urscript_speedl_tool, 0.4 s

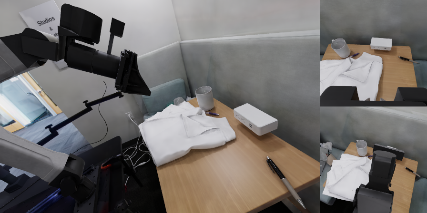R -96 130 348, 71 66 25, 30 4 -95, 19. Camera 477, -19 47 86, 93 37 0

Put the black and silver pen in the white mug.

speedl(in_tool([-0.006, 0.053, 0.071, -0.20, -0.08, 0.64]), a=5)
rq_move(167)
